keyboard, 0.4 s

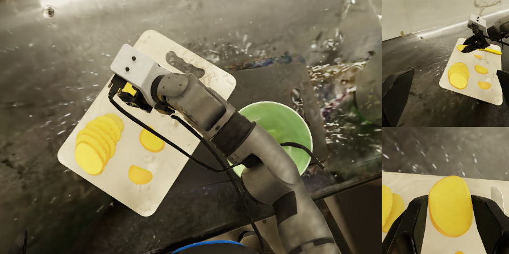R -112 795 285, -65 68 34, 46 0 89, 42. L -253 607 27, 27 30 92, 96 -5 -26, 82. Camera 842, 0 97 25, 100 0 0

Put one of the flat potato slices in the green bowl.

R> d13 r11 s1 k1 q2 j1 x42
